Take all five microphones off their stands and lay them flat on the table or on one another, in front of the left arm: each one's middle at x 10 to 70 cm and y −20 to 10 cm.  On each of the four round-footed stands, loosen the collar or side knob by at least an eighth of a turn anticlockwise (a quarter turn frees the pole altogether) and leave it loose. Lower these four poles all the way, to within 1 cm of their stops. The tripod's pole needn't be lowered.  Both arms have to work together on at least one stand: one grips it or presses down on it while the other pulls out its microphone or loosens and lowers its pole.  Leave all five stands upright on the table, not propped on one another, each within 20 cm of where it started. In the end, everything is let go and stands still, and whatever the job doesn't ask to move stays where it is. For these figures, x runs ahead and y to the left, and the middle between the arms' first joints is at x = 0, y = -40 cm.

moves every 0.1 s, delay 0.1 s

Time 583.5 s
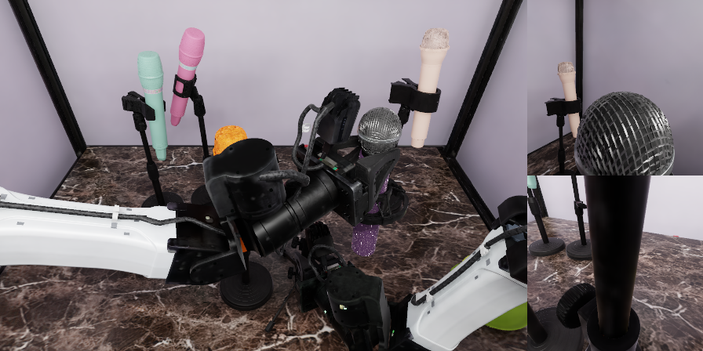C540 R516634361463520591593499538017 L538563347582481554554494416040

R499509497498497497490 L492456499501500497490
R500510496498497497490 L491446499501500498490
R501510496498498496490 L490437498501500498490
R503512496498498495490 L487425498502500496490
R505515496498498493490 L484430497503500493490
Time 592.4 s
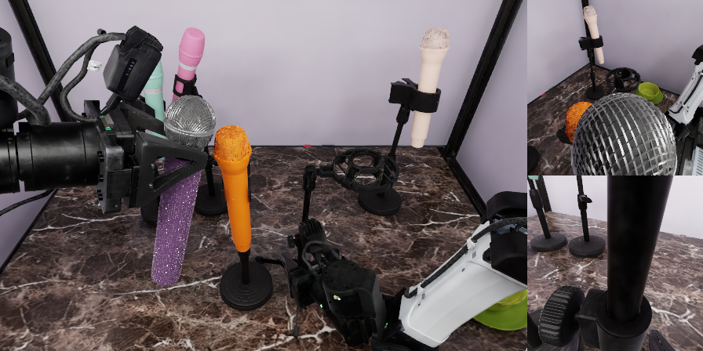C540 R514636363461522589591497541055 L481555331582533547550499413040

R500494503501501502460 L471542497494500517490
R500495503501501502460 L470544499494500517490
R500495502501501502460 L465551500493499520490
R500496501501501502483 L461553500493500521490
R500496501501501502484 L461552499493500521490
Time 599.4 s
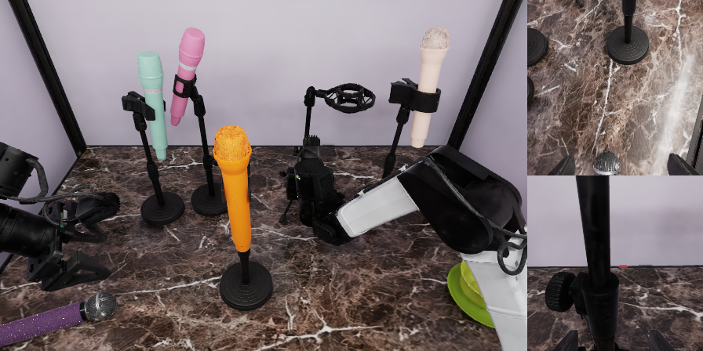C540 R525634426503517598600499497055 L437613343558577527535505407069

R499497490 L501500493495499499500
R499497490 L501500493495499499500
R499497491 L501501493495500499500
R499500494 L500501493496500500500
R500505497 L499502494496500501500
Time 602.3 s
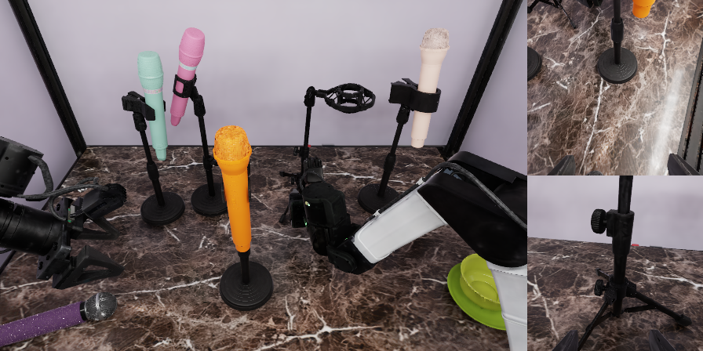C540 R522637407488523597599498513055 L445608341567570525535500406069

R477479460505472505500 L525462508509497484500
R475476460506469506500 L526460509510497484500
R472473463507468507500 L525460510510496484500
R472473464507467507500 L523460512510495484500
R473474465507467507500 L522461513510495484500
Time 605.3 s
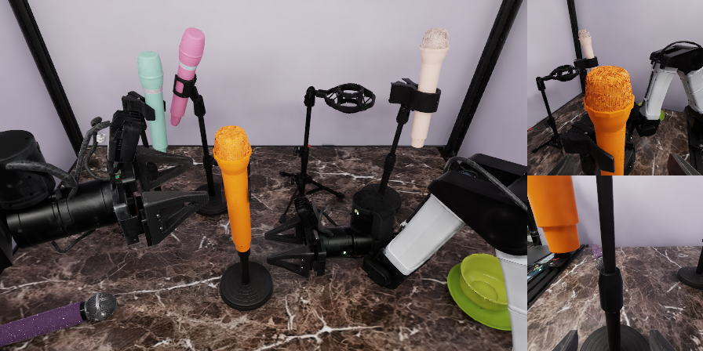C540 R500631360400503493493503600055 L479572342592501538538503408069

R501498499502498501500 L498500505500496498500
L498500503
L499499502
hold
hold
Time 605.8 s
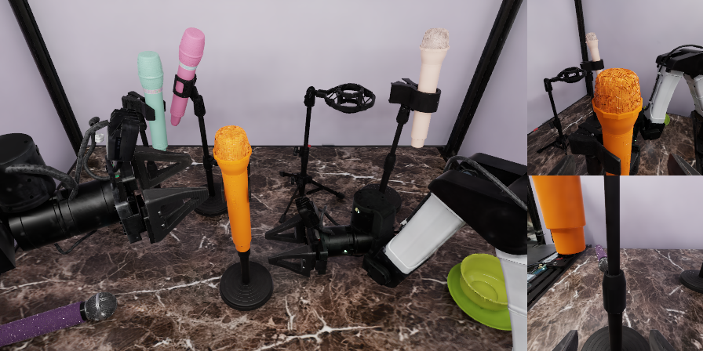C540 R500630360400502491491502600055 L478571343591499542542503409069

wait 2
R494500502 L505500502500501500500
R488500502499502499500 L511499505501501499500
R479500501 L519500510
R473501500498502498500 L525498512
R469503496498501498500 L525494512502501498500
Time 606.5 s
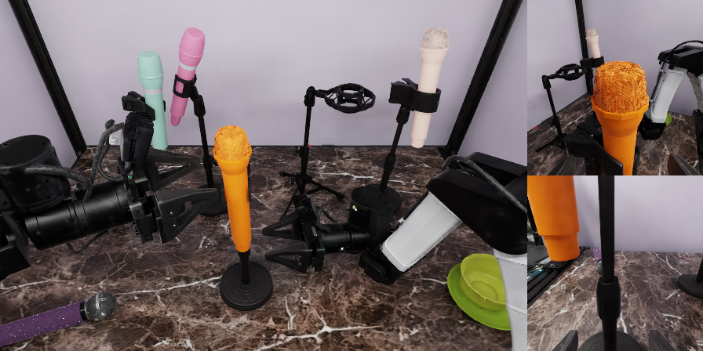C540 R497629361400501491491499600055 L483576346591503542542502409069

R470506496497501497500 L525486511503501496500
R476507498497502497500 L520477509504500495500
R480506499497502497500 L517474507504500494500
R485506499497502498500 L511475505504500495500
R488505498498502498500 L508477503503500495500
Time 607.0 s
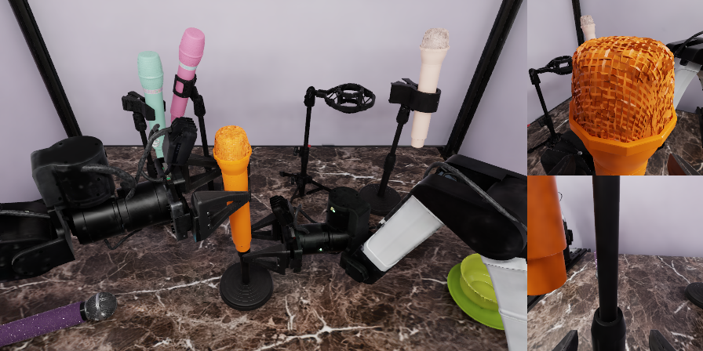C540 R488629360401501490490499599055 L491579349591504541541502409069

R492505498498501498500 L504479502503500496500
R494504498498501498500 L503480501503500496500
R495503499498501498460 L501480501503500496460
R496504499498501498460 L501480500503500496460
R496504499498501498460 L501481500503500496460
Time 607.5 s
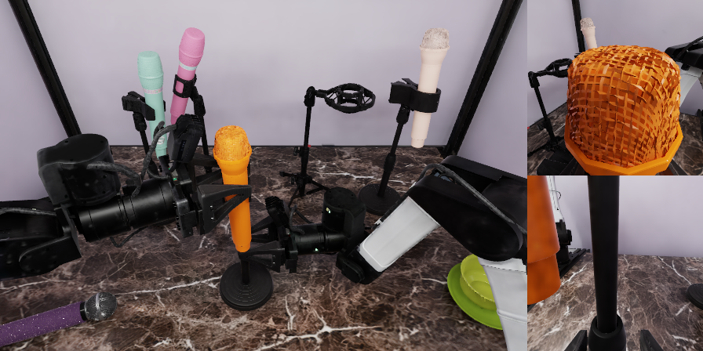C540 R487629360401501490490500599033 L492577350591503542542502409046

R497504501498503498476 L503487498501502498464
R497504501498502498476 L503487498501502498465
R497504501498502498476 L502488497502502498465
R497504500498502498490 L502488497502502498490
R498510500497502497490 L500478496504502495490
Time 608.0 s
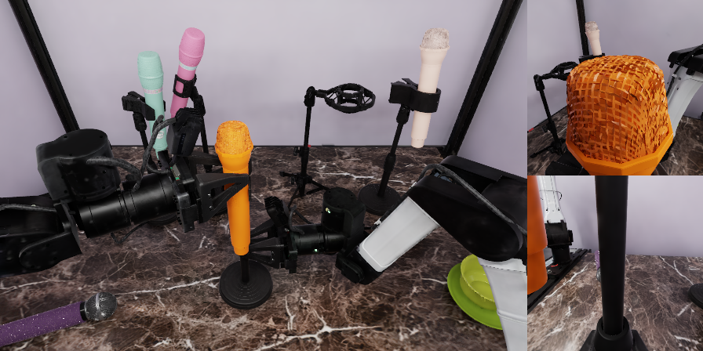C540 R487629360401501489489500599025 L492576351590503543543502410035

R498515500496502495490 L499469495505502492490
R499519499495502494490 L497458494506502491490
R500524498494502493490 L496447494507502489490
R501524497494501493490 L495435493507502489490
R501524497494500493490 L494426492507501489490
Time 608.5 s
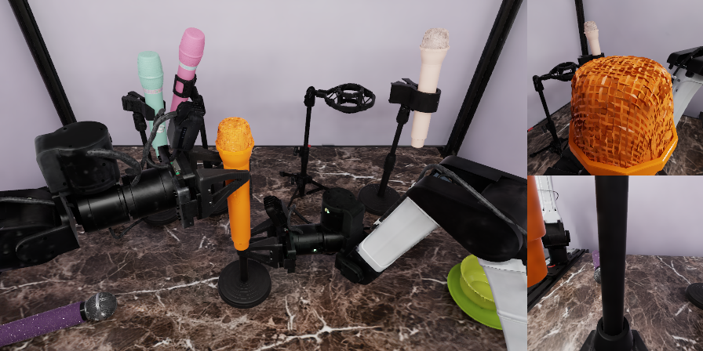C540 R486629360400501492492500600025 L493572351591504542542502409034

R502524496494500493490 L493422493506501490490
R503524495494499493490 L491423494505500492490
R503523495494499493490 L491440496505499494490
R504523495493499493490 L493446497503499497490
R504524495493499493490 L495453498
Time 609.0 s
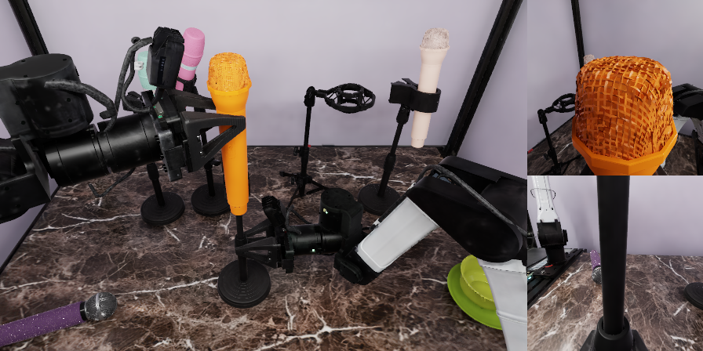C540 R486629361400502492492500600025 L492552349591499541541502409034

R504524495493499493490 L496459499502498499490
R504522495494499493490 L495460499502498498490
R504522495494499494490 L494472505501496501490
R504521495494499494490 L498490511498495506490
R504517495495498495490 L502502512497495510490
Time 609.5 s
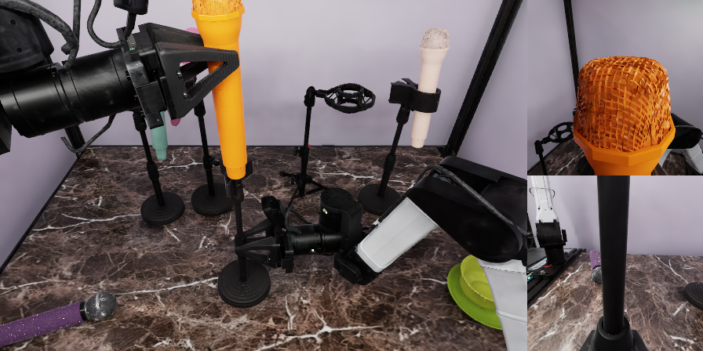C540 R486629361400502493493500600025 L492529345593490536537502407034

R503513496496498496490 L503507512496495511490
R503510496496498497490 L502511511497495510490
R503507496497498498490 L500514511497495508490
R502504496498498499490 L499518511498495508490
R502503496 L500518511498495507490
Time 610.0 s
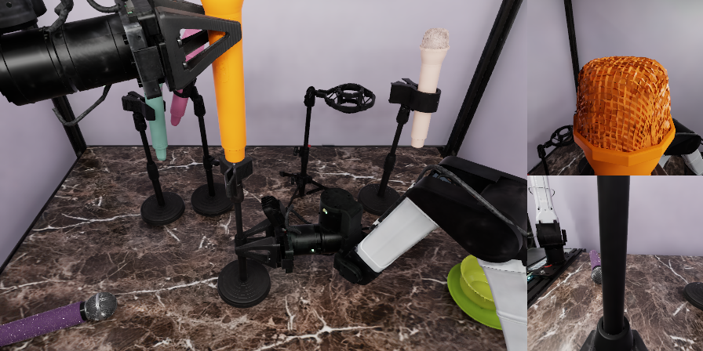C540 R486629361400502493493500600025 L493526346593494537537501407034

R502503496498498499532 L500516511499495506490
R502503496498498499532 L499515510499495505490
R502503496498498499530 L498514510499495505490
R502498496 L498514510499495505490
R502495496 L498514510499495505490
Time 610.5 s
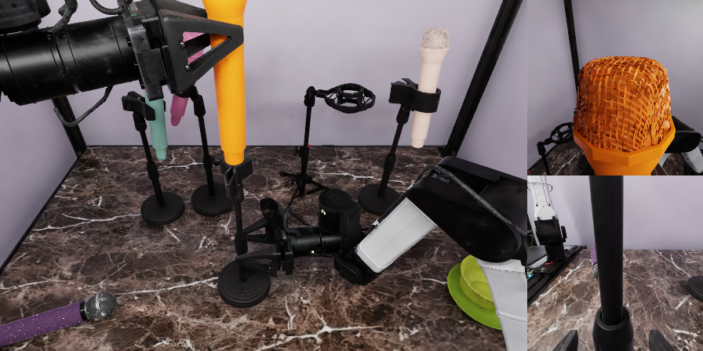C540 R486631361400504493493503600055 L493527346593496537538501407034

R502495497 L499513508499496505490
R502495497 L500511506500497504490
R502495498 L500509504500498503490
R502495498 L501506503
R501495499 L501505502
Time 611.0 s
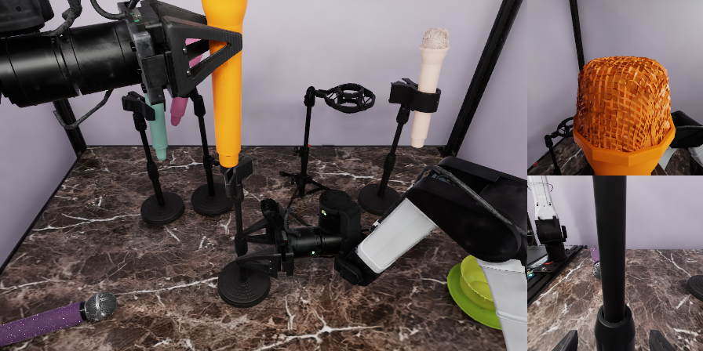C540 R486631360400504492492502600056 L492529348591499541541503409034

R501495499 L501505501
R501497500 L501504501
R500498500 L501504501
R500498501
hold
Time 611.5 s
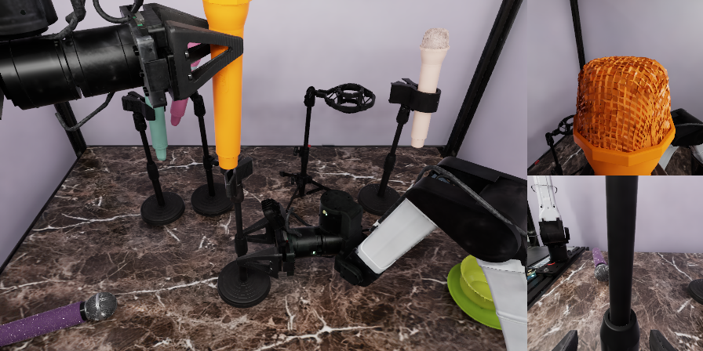C540 R486630360400503491491501600056 L493530348591500541541503409034

hold
hold
L500498499
hold
L500498499
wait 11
R500498500
R500498500 L488498495499502501490
R500498500 L476498491498503503490
L462498487497503504490
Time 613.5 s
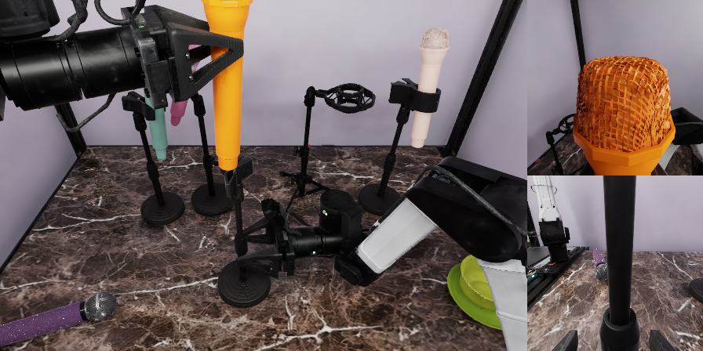C540 R486630360400503491491502600056 L492531349591501541541503409034

L450496483497504505490
L448495479498504505490
L453511483496505508490
L462528488494505513490
L468543493492505517490
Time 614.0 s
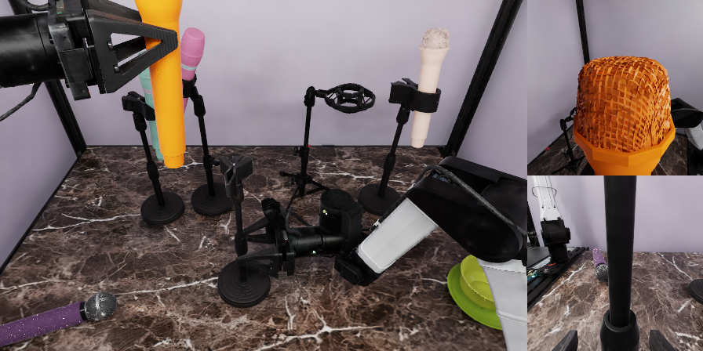C540 R486630360400503491491502600056 L475528346591504541541503409034

L474554496491505520490
L477559496490505521490
L477558495491505520490
R499499505500506500500 L476556495491504519490
R498499509501511501500 L475554495492504519490
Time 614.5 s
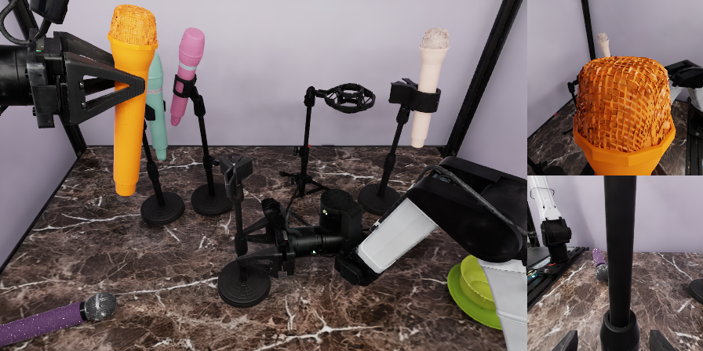C540 R486630360400503491491502600056 L464543349588524540541503409034

R498498512501515501500 L476552495493504518490
R498500509500518501500 L477553495493504518490
R498501507500519500500 L477554494493504518490
R498500507500521501500 L477552494493504518490
R498498508501521501500 L476551494493504517490
